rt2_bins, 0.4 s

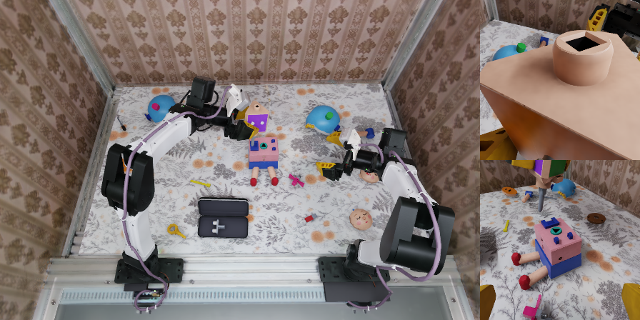R 307 -228 184, 43 86 -28, 89 -45 1, 92. L 394 -15 220, 5 -93 -37, -97 -13 20, 62. Camera -154 6 958, 49 2 -87, 0 -100 -3

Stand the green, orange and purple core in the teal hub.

0 128 128 128 128 128 128 4 126 119 128 125 115 117 198
